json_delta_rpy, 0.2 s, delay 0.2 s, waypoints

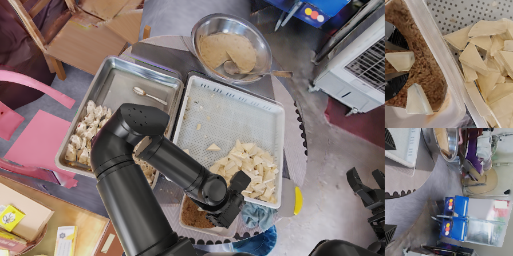R 474 -334 279, 93 26 -28, 27 -96 0, 94. L 216 92 54, 10 -4 -99, -39 -92 0, 34. Camera 67 346 913, 43 -12 -89, 28 -92 26

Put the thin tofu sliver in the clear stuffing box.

{"left": {"position": {"x": 7.8, "y": 3.1, "z": 62.7}, "rotation": {"roll": 0.2, "pitch": -0.1, "yaw": -0.5}, "grip": 0.38}}
